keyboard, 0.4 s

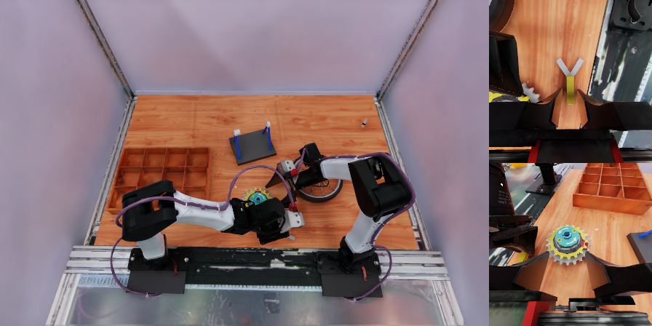R 79 877 390, -94 24 -26, -26 3 97, 80. L 85 913 269, 62 78 8, 14 -1 -99, 35. Camera 936, -2 86 51, 100 2 0

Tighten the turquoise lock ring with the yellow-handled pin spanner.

L> x35
